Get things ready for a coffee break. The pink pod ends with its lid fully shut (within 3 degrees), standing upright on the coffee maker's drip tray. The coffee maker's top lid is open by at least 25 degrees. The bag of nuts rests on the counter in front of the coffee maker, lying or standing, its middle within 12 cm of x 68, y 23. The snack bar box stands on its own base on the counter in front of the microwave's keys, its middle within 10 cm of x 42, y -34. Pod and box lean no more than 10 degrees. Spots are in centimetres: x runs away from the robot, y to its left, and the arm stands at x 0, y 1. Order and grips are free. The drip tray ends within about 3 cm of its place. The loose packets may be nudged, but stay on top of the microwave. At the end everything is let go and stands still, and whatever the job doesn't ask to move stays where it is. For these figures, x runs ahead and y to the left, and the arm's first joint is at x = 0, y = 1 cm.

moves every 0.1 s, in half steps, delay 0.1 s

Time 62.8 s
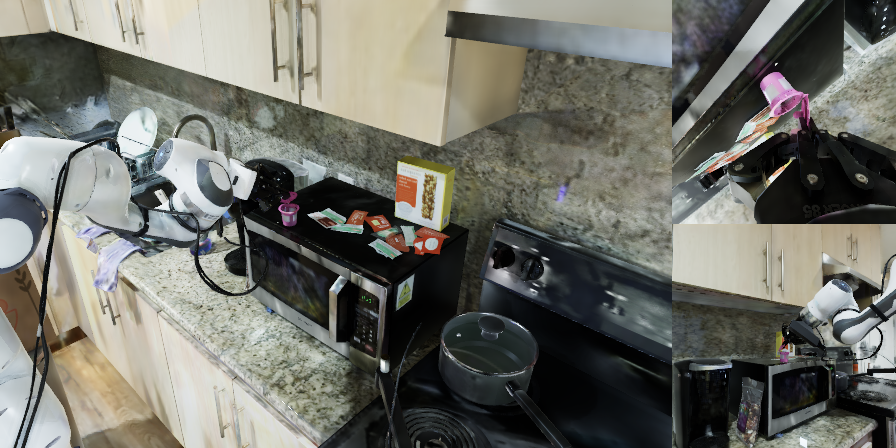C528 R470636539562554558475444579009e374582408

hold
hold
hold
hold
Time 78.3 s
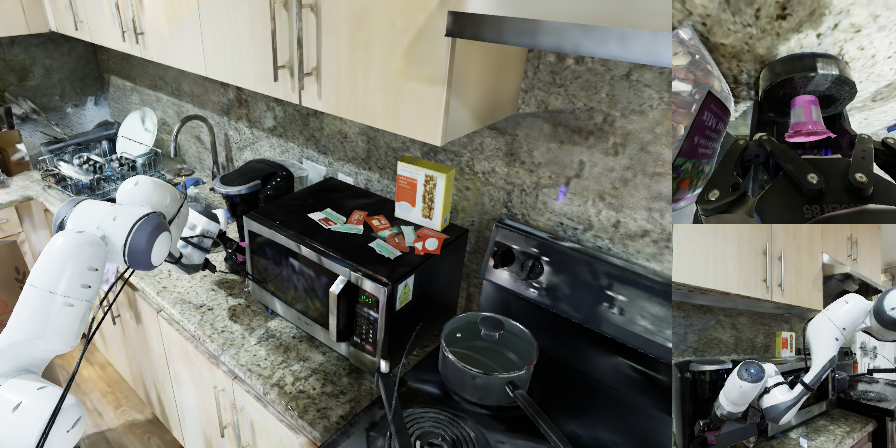C528 R427713600550569553428499569075e394619463

R493498506
R497498503
hold
hold
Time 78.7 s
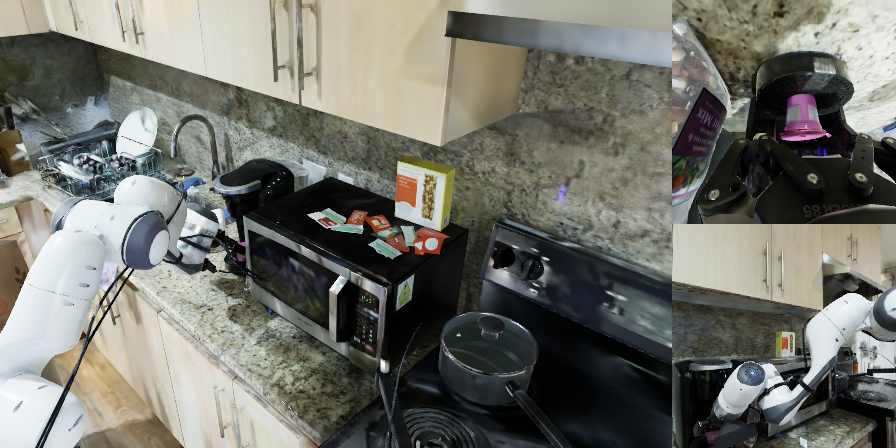C528 R426713601550567554426500568074e393619463

hold
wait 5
R485478483
R470456467
R457436451
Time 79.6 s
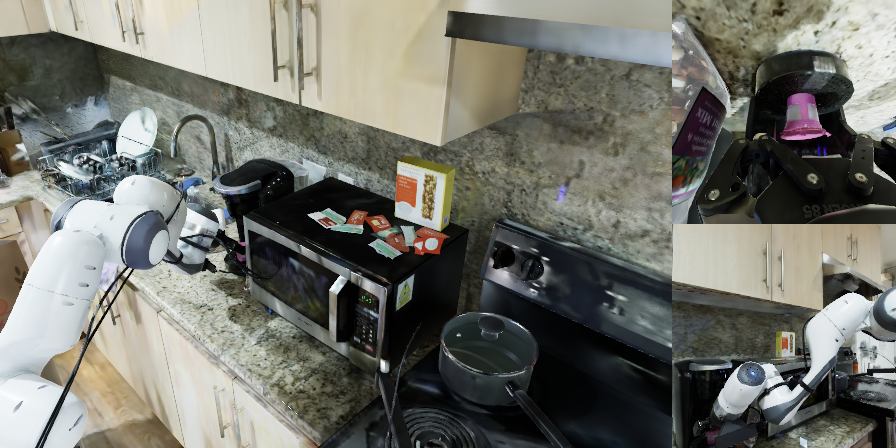C528 R426712601550567555426500568074e393618463

R447422437
R442410422501500496460
R442406413502500494460
R440396406509496488460
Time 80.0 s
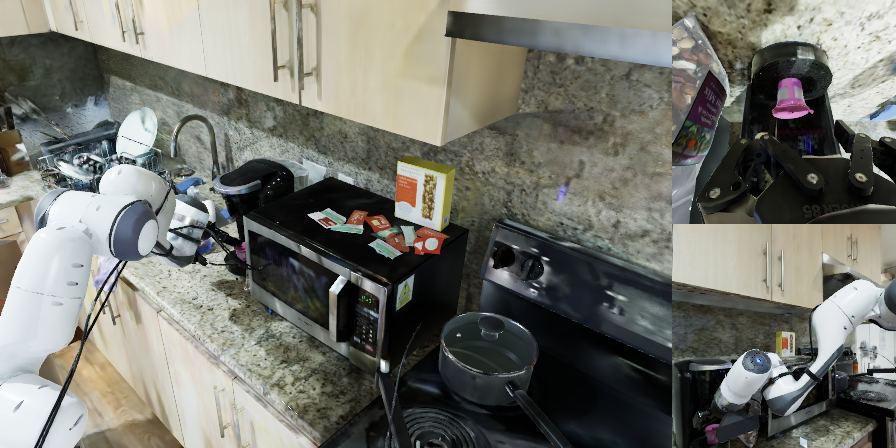C528 R421703598549566557425498566072e390612459

R437388403514492482460
R450376412519490479460
R465368424521490480460
R499364452518492481468
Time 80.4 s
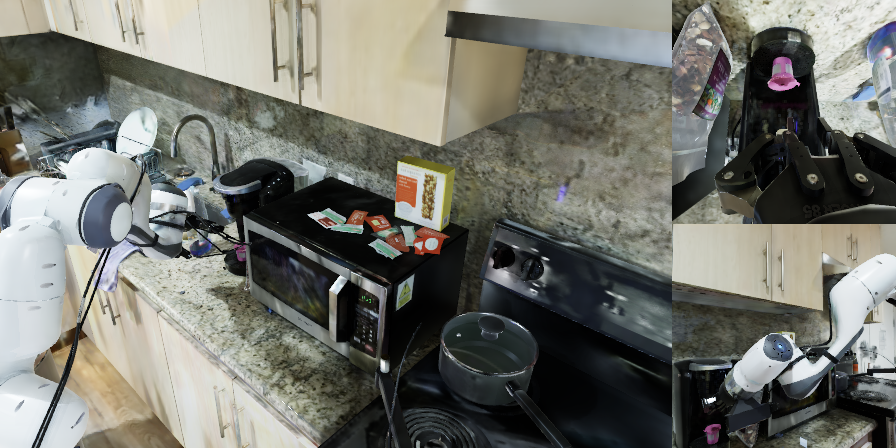C528 R411685590551556565422498562028e383599447

R526368478515492484477
R537392497509494488487
R539416509505496493500
R530438512500496496500
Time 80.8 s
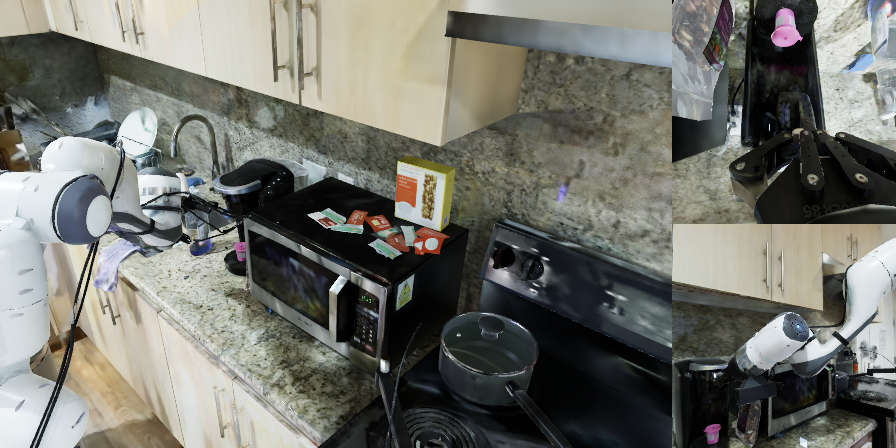C528 R413666588552546572420498559000e380592438

R518450509
R511454504
R509454504
R513446505
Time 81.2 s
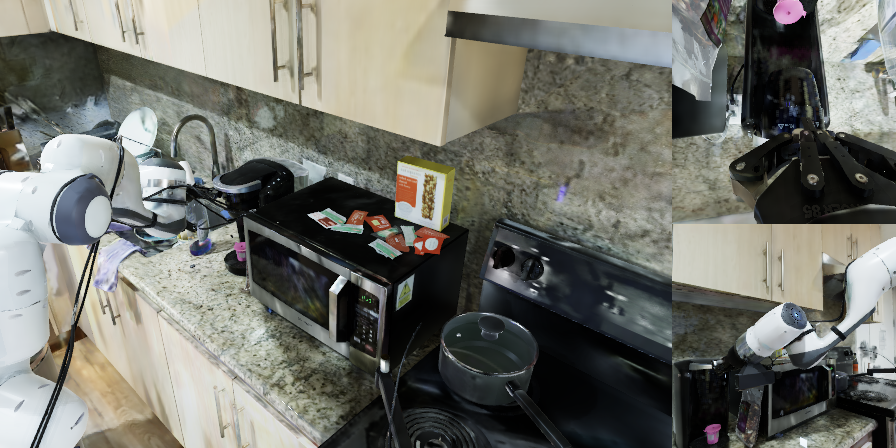C528 R416659590552545573419498559000e381592437

R517438507
R521432512
R526424516
R531424520
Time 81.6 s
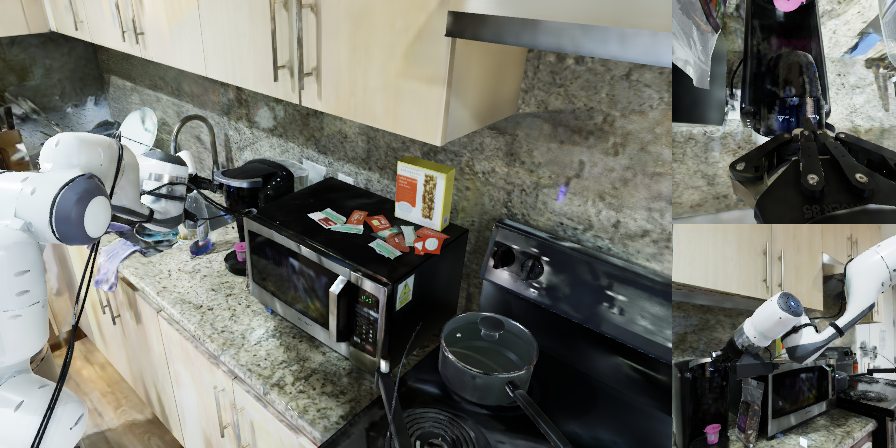C528 R418652592551546572419498559000e381592437

R532428523
R533436526
R532446528
R528458528
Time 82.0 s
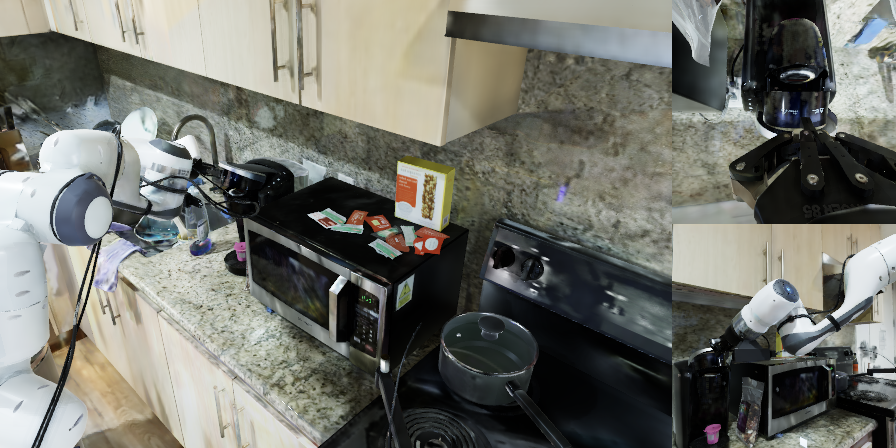C528 R422643594552546572419498559000e381592437

R526468527
R517478522
R513484516
R508490512
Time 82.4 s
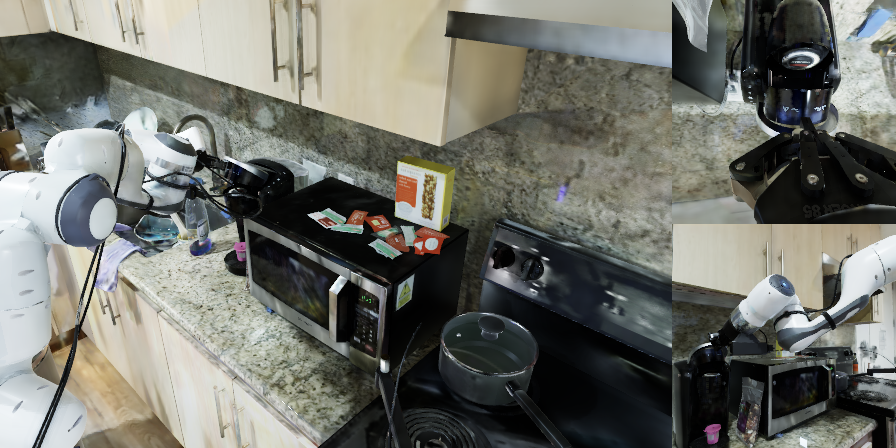C528 R424640597552545572419498559000e383593438

R507492509
R505494508
R506494507
R504494506
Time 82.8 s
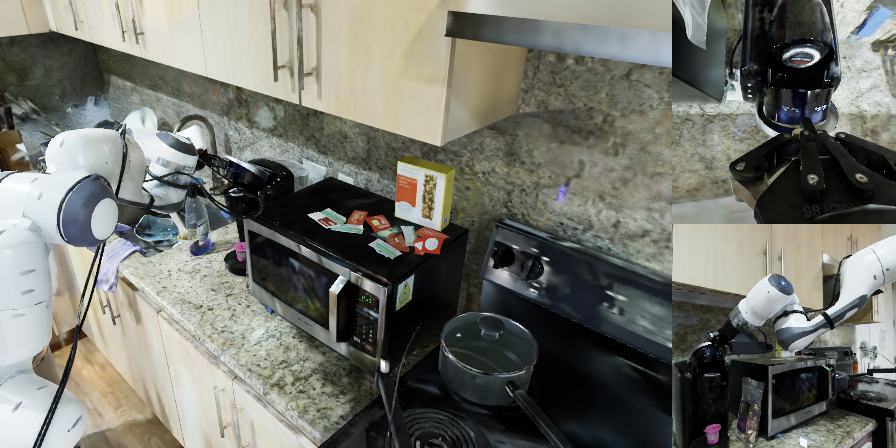C528 R425639597552545573419499559000e383593439

R502496505
hold
hold
hold
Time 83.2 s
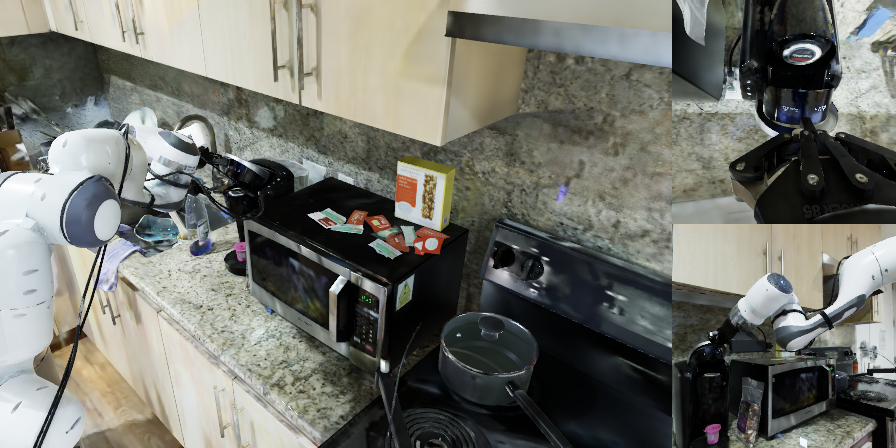C528 R425638598551546573418499558000e384594439

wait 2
R501502496
R501502496
R501502496
R501502496
R501502496
R501502496
hold
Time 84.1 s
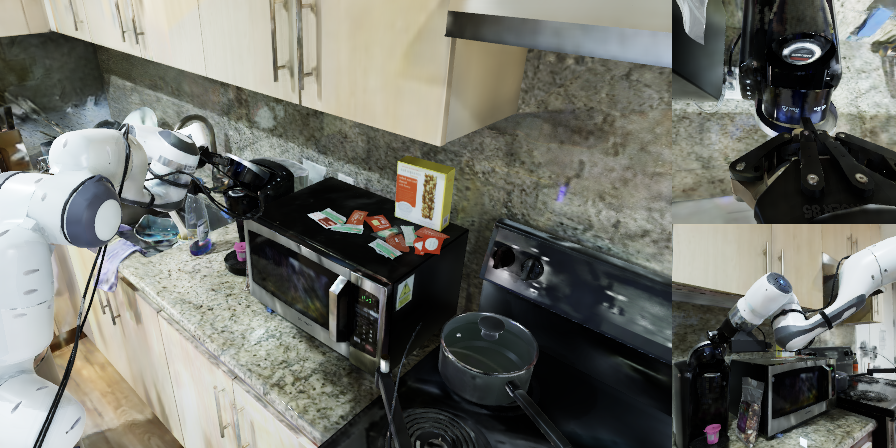C528 R425638599551546573418500558000e384594439

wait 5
R477508476
R456516457
R452518451
R447520432
R448524418501504498500
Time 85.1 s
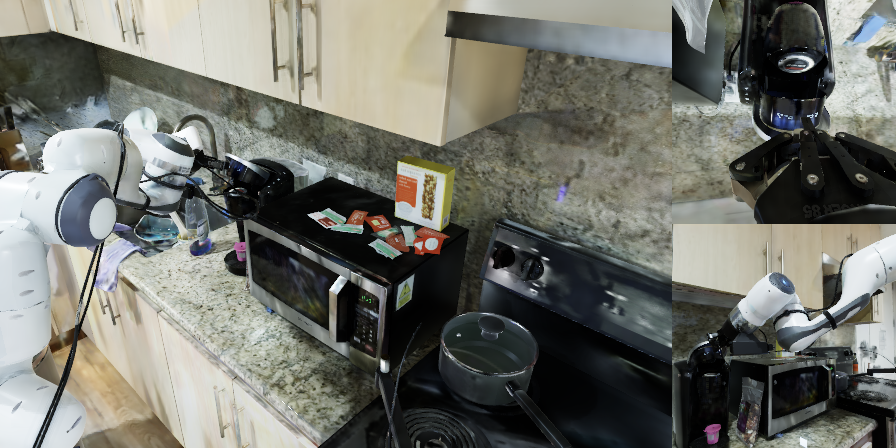C528 R421640596551547572418500557000e382592437

R459522422
R476530411500508500530
R495534403499510502530
R506536408499510502527
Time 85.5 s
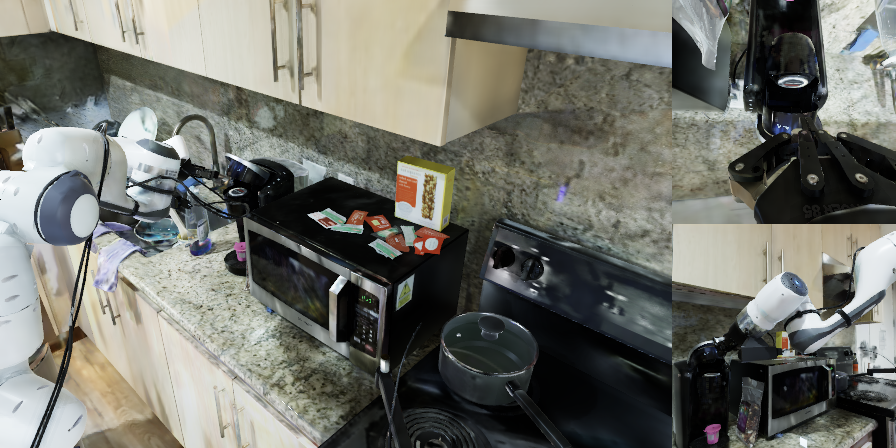C528 R415644587552547571419501559007e378589431

R520538405499510504518
R531540403499510504509
R534538408499510504500
R536540407499510504500
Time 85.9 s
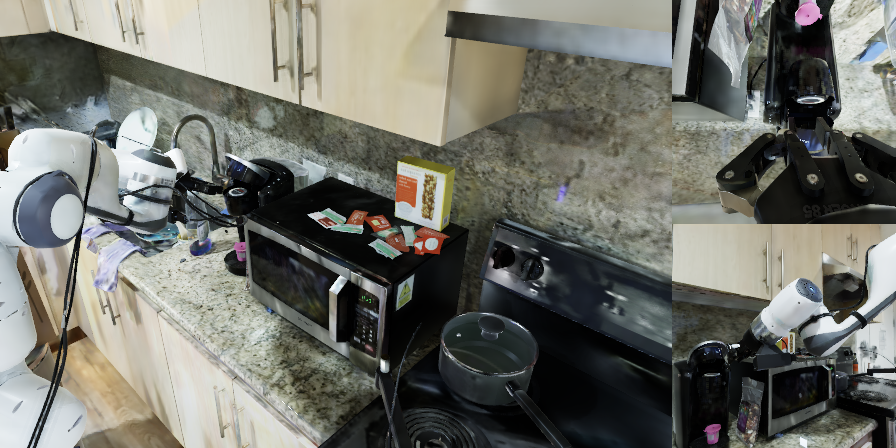C528 R418650576555549567422501563030e376586424

R533540410500508504500
R531538415500508504500
R519528434502504505500
R514522443502502505500
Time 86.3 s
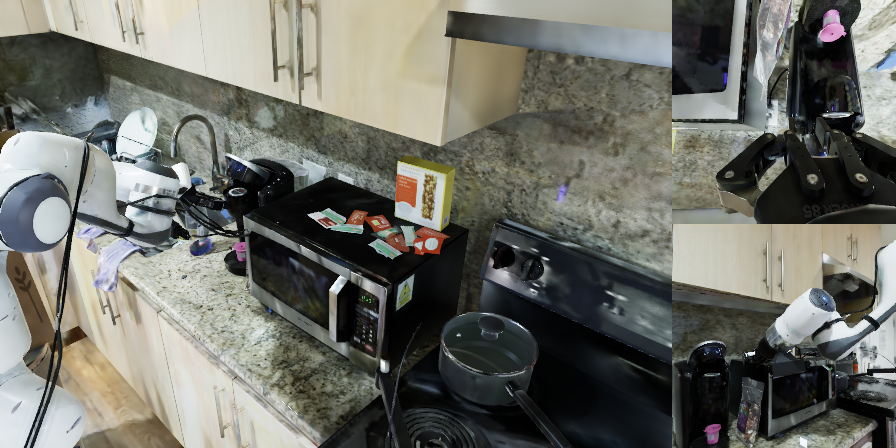C528 R425656565559551563426502567030e374584419

R509518450502500505500
R509518454502500505500
R507516460
R505514465502500505500
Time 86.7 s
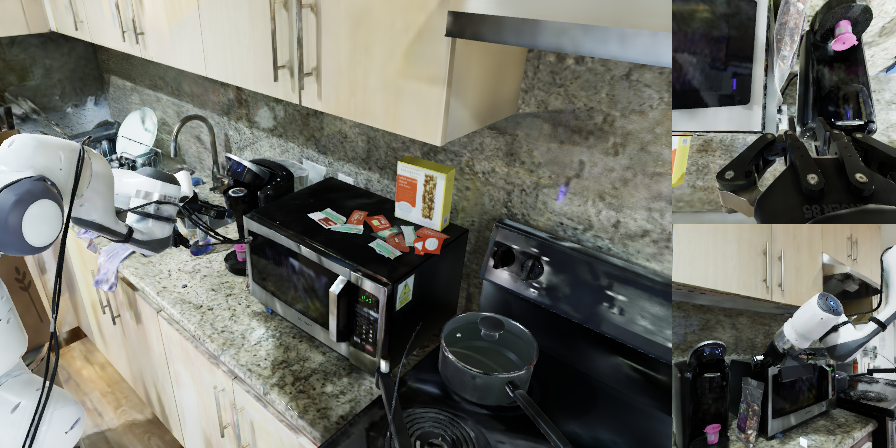C528 R428659559560552561428503569030e374583416

R503512469502498505500
R502510473502498505500
R501510475504498506500
R501510475504498506500
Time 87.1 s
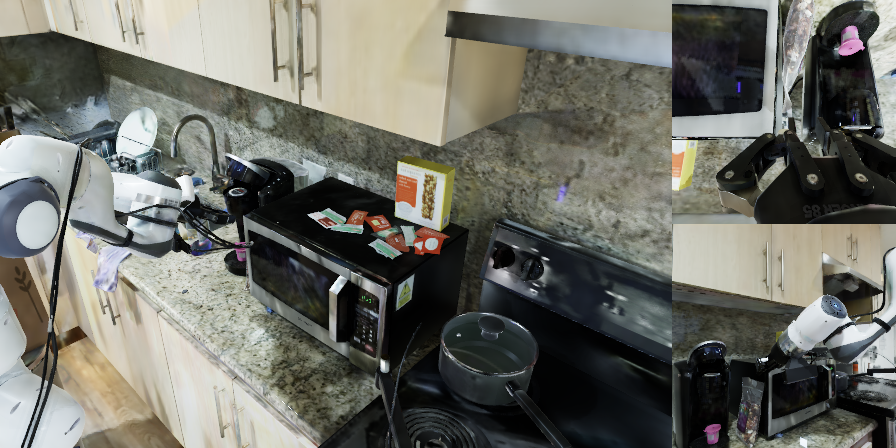C528 R429661556561553559429503570030e373583415

R499508476504498506500
R496506481505498504500
R494502487505496504500
R494500489503496503500
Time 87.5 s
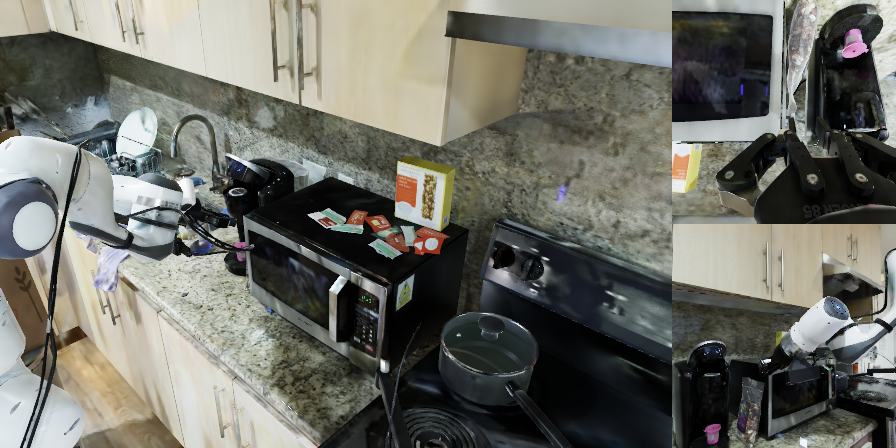C528 R430662554561553559430502571030e373583414

R493500491503496503500
R495500492503496503500
R495500492
R498500495
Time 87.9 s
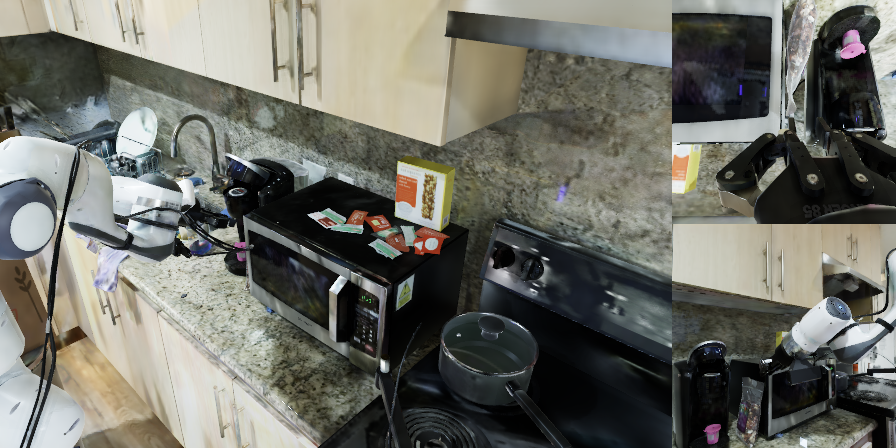C528 R429662553560553560429501570030e373583413

hold
hold
hold
hold
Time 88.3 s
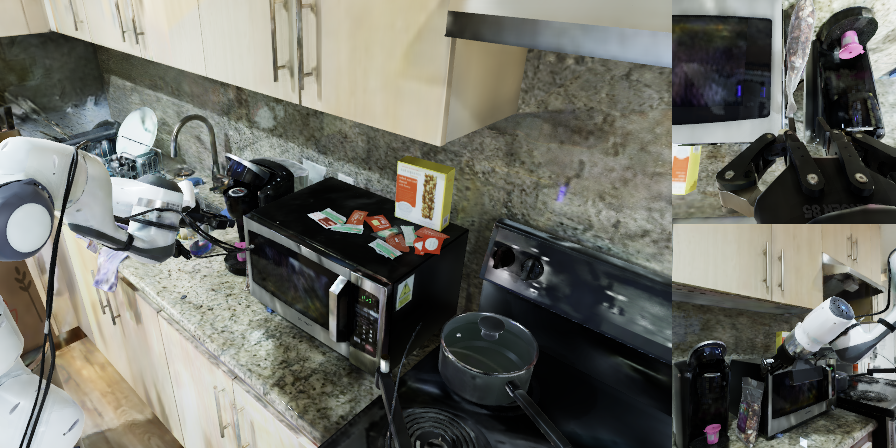C528 R429662552559553560428500570030e372583413

hold
R513504516
R526508527
R540512541
R547516555
R545528560
R541538561
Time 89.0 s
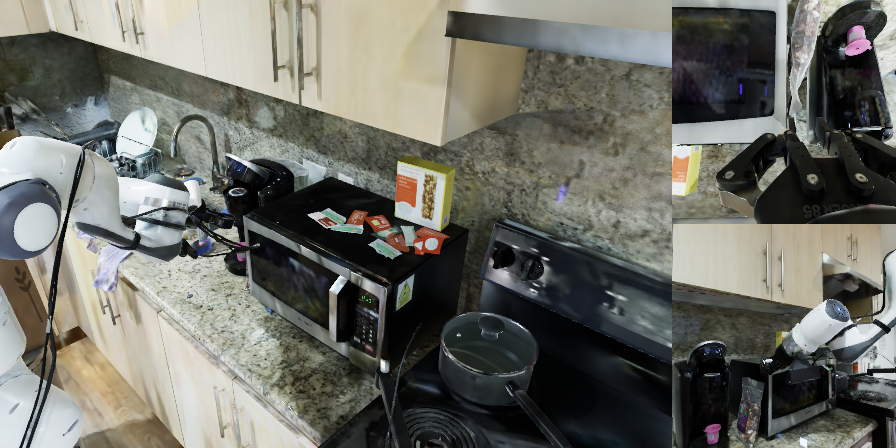C528 R434662554560553560429501570030e374583415

R528548549
R528554539
R523556528
R518558524
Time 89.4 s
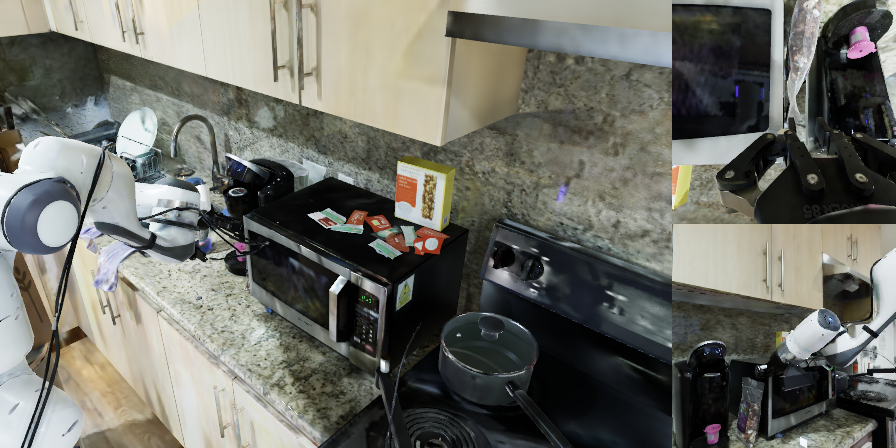C528 R436668559559553561428500569030e378585421

R515554521
R516548519
R514540518
R514526518
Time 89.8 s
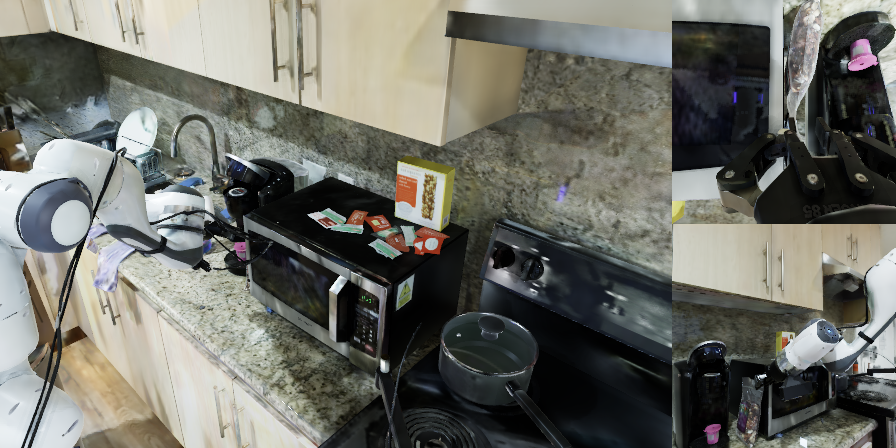C528 R437676559558554561428500569030e380587425

R514514518
R513506516501504496470
R513502516501502496470
R513500516501502496473
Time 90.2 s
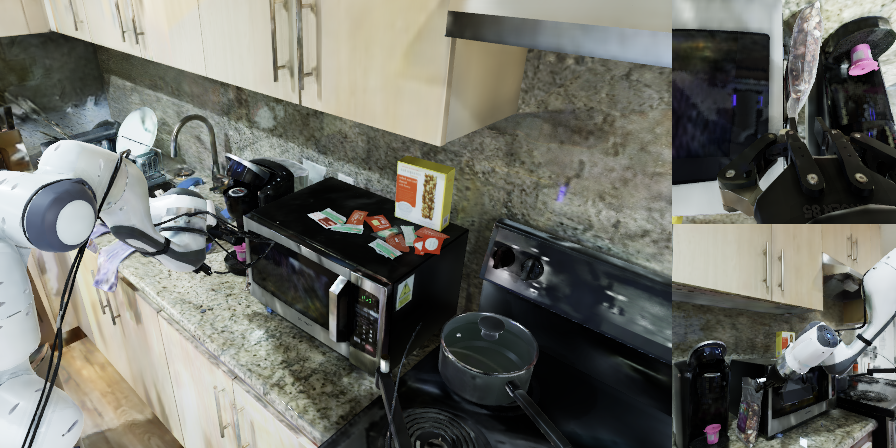C528 R437678560558554561428499569023e381587427

R511500517501502496483
R509500516501502498492
R506500513501502498493
R503494510501502498493
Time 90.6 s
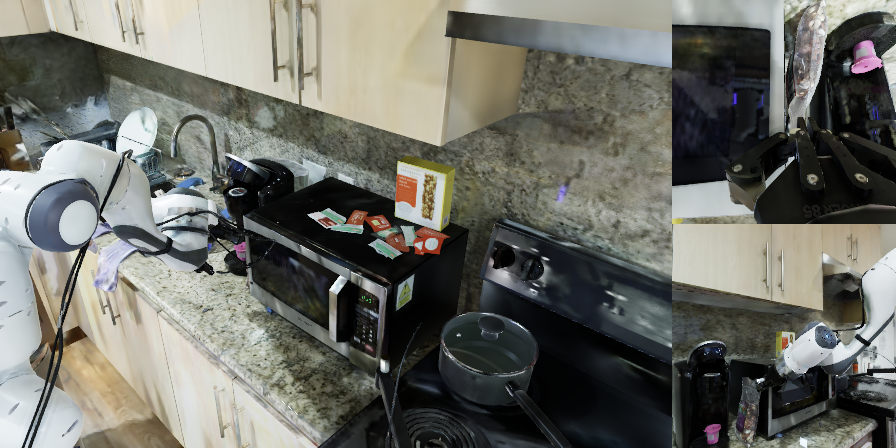C528 R438678561558554561428500569007e382588427

R498486506501500498493
R495476502
R496466500
R494466500
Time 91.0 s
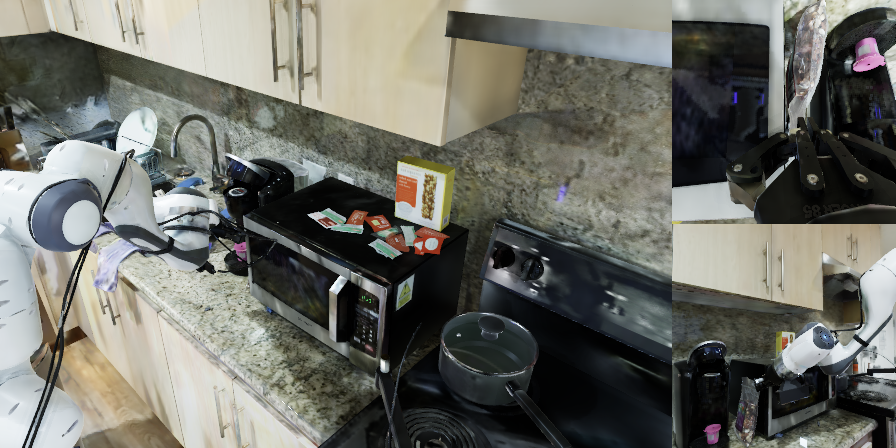C528 R439678562559553561428500570007e382588428

R494468498
R493472497
R493472497
R493472497
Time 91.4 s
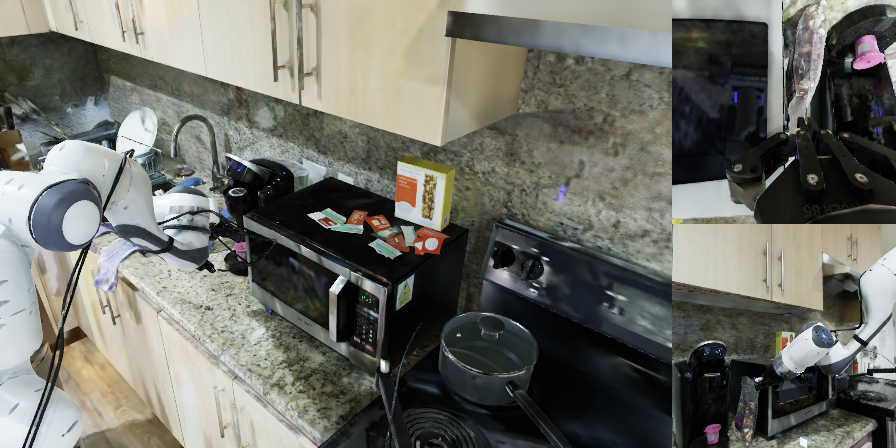C528 R439677562559553561429499570007e382588428

R493472497
R493474495
R496480494
R496490494
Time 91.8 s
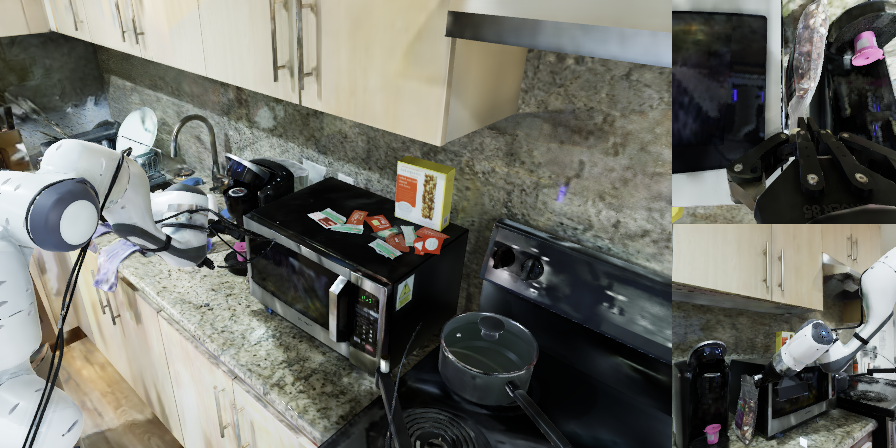C528 R439674563559553561428500570006e382588427

R497502492
R497510492
R497510492
R498508495
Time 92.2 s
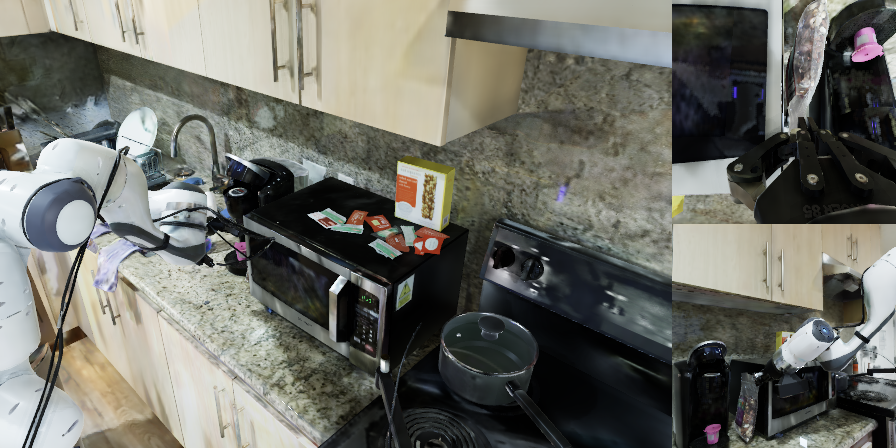C528 R439673562559552561428500570006e381587426

hold
hold
hold
hold
R478498481
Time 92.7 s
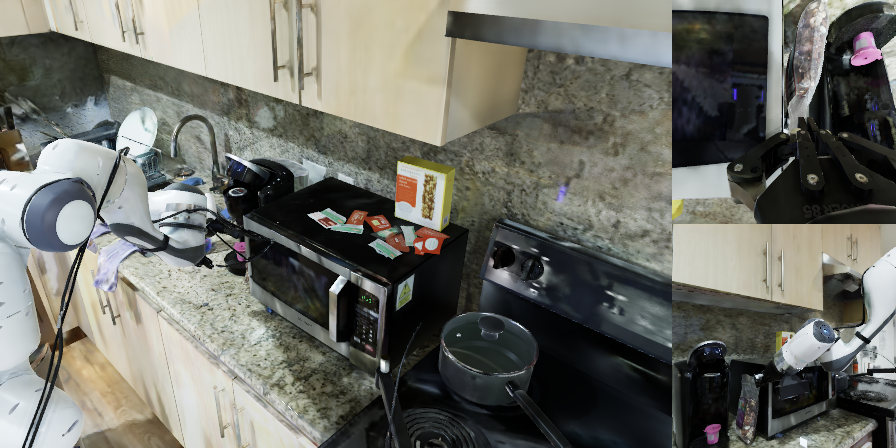C528 R438674562559553561428500569006e381587426

R454500463
R443500454
R430496443
R426494437
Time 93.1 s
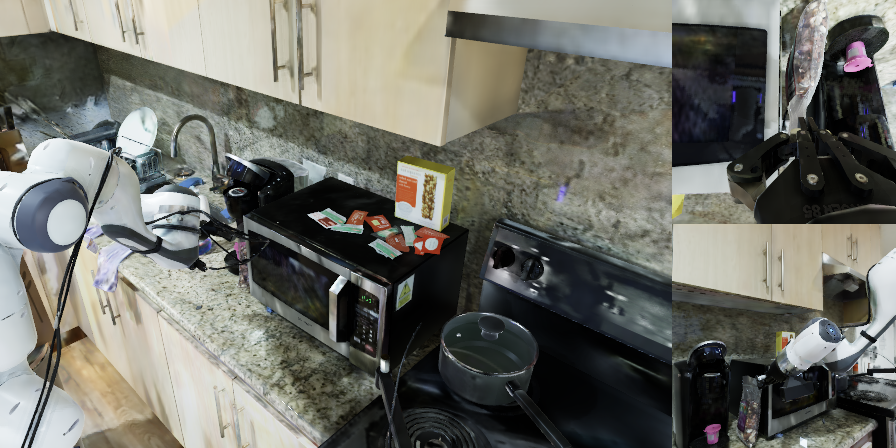C528 R433675558558554561427501568006e378586423

R434494438503506499495
R431492441503506499495
R427492446503506497495
R430492454503506497495
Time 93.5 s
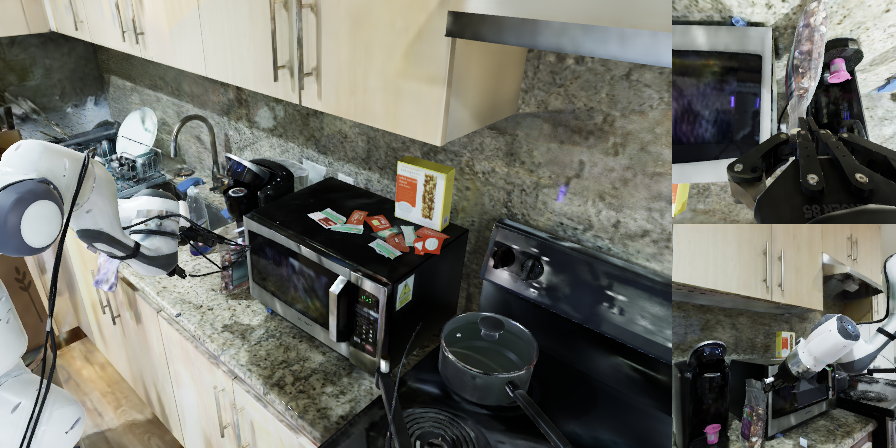C528 R421675551556555562426500567006e373583415

R425492477504502495495
R422492497504498495495
R424492513504496495495
R426494531503494497495
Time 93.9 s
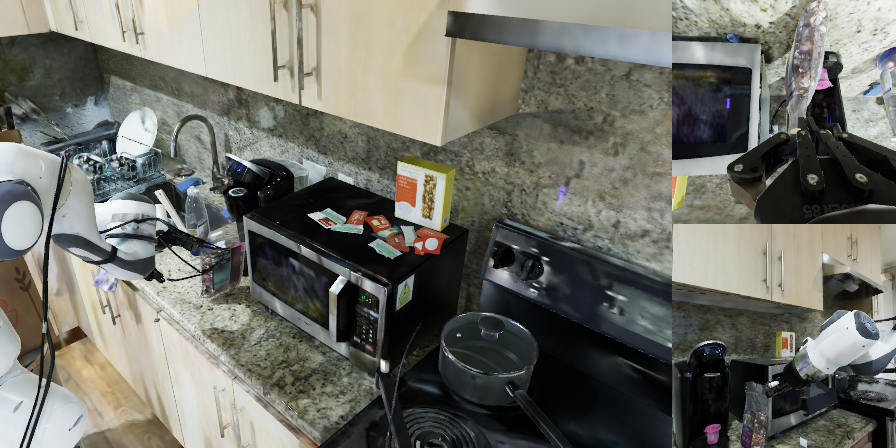C528 R409675547554555564424500565006e369582410

R429494545503494497495
R432494553503494497495
R434494565503492497495
R439498569501492496495
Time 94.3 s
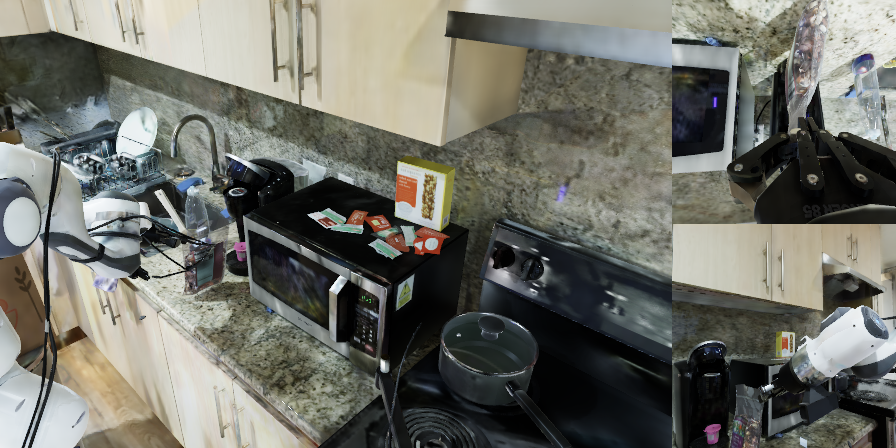C528 R397674551550554567420499561006e367582410

R446502567501492496495
R457504561501494496495
R469504552
R478508545
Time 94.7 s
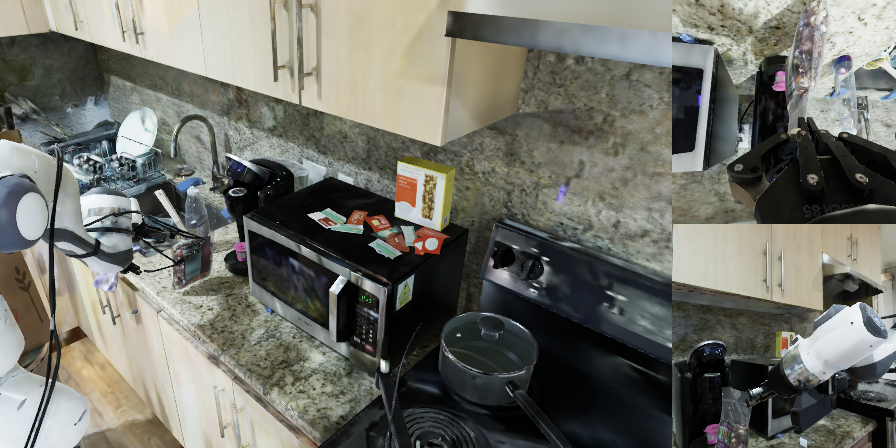C528 R389674556547554570418498557006e368583413

R484512541500500496495
R488516536
R491516535
R491514533
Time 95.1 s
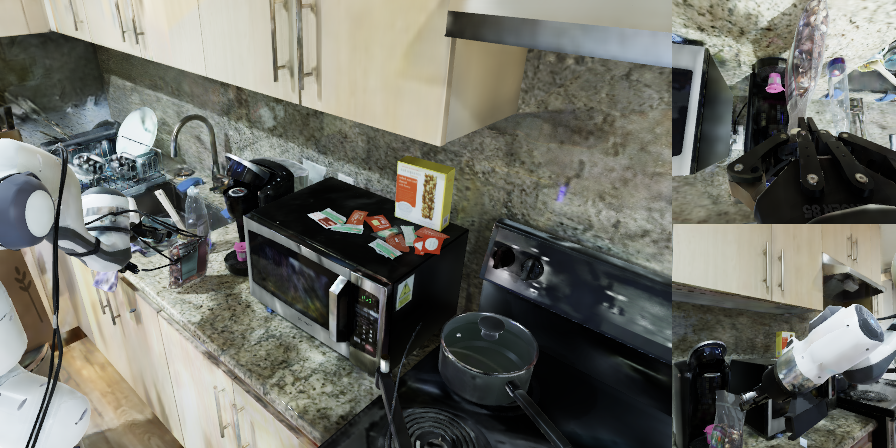C528 R385675559546555570417499555006e368583417

R495514530
R496518526
R499520523
R499520523501500496539
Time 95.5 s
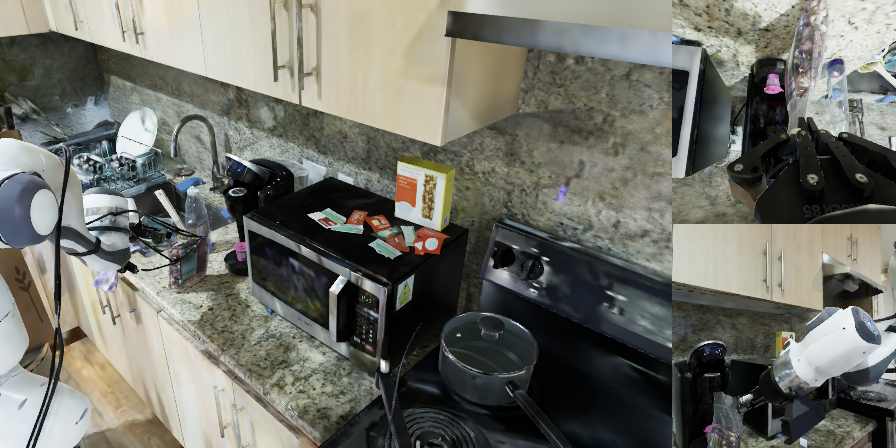C528 R385676560546554570417499556006e369584418

R500520522501500496539
R500518522503500497537
R499518519503502499527
R499518519503502499518
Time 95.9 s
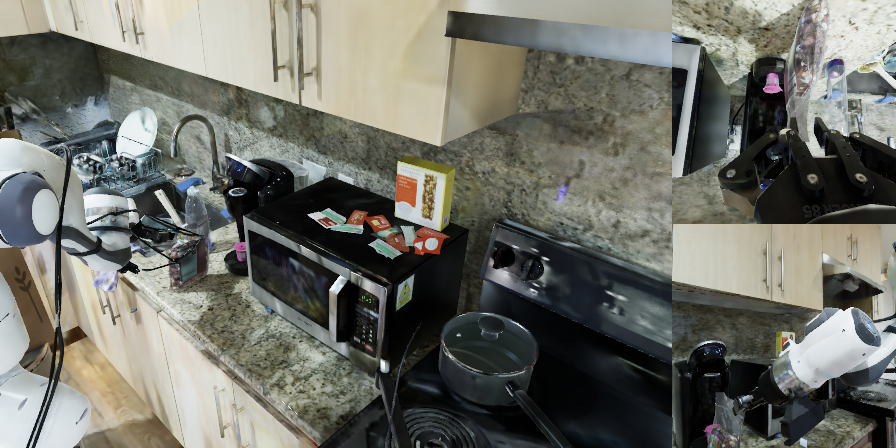C528 R385676561546554570416500555030e369584419

R499518519503502499509
R500516517
R499512513
R499506508
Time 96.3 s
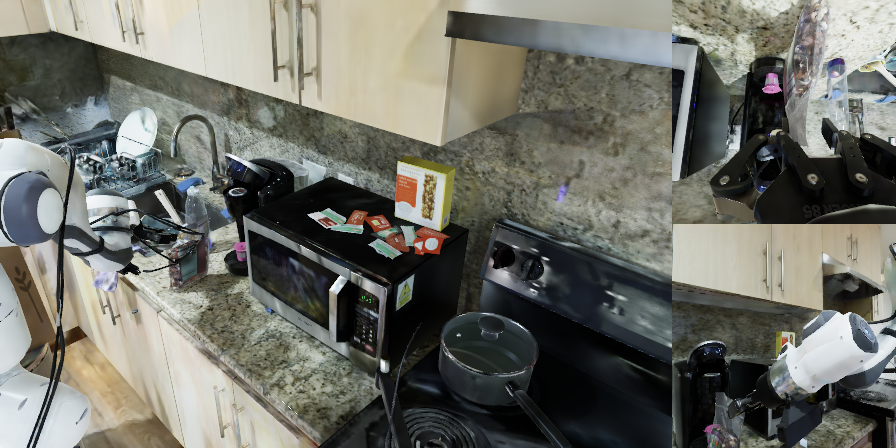C528 R385678562547553571417500555044e369584421

hold
hold
R500496496
R500496496
